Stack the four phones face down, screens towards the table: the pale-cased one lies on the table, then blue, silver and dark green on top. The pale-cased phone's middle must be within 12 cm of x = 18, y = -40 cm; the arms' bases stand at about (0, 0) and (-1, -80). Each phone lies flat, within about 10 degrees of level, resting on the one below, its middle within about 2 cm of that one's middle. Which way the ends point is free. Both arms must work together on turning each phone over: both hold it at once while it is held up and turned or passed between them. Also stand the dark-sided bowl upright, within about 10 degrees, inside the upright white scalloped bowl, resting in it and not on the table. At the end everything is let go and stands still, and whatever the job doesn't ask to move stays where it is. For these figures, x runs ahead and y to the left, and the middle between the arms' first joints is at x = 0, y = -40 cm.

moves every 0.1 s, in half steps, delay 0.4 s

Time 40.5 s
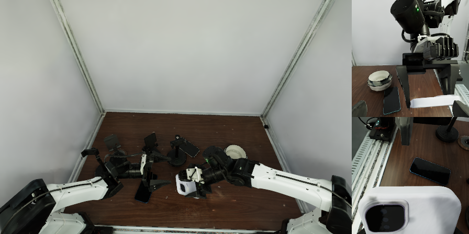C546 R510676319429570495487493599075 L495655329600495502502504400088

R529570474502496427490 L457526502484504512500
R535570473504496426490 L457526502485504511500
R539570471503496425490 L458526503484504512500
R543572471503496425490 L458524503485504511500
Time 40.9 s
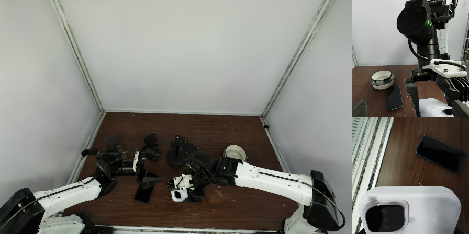C546 R507684316450587496481493598075 L489652330600496501501505400088

R548556475501500437490 L473528502484502509500
R555552480500502447490 L480528502484502509500
R560546484498504457490 L487528501484502509500
R551540489500504463490 L486528504484502509500
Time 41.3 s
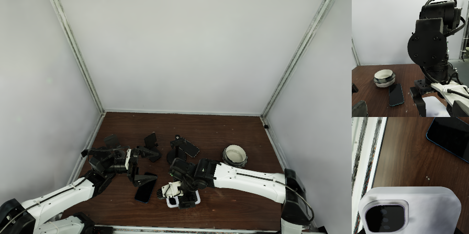C546 R503692314473596499476495597075 L482650330600497501501505400088

R544540488499504466490 L487524505488500507500
R540538486498502469490 L489522509490500506500
R538534485497502471490 L491522508490500506500
R539530487497504471490 L492520509490500506500
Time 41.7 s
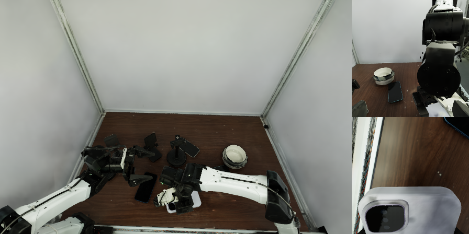C546 R505698312486599499474497597075 L480650330600498500500504400088

R539528487497504471490 L491518508490500506500
R539528487497504471490 L491516508491500505500
R540524486498504473490 L493516508491498505500
R540518486497504474490 L496516509491498505500
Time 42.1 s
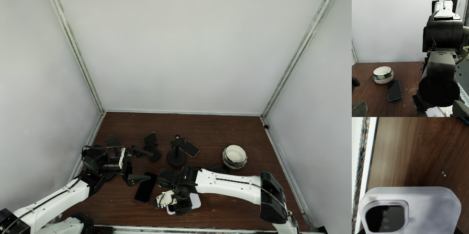C546 R505702312490600500474497596075 L478650330600498499499503400088

R541512488498504476490 L498518508491498505500
R541510488498504476490 L499518510491498505500
R541512488498504476490 L499516510493498504500
R541512488498504476490 L499514510493498504500
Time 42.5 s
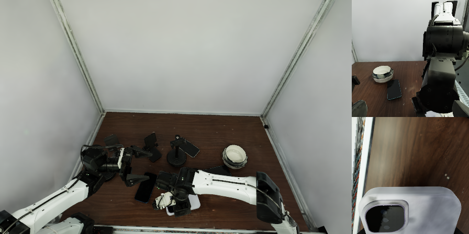C546 R504704312492600500474498596075 L477650330600499499499502400088

R541510488496502477490 L500512507495500503500
R538508490496502481490 L500510504
R533502493496502486490 L501504502
R525500495498500489490
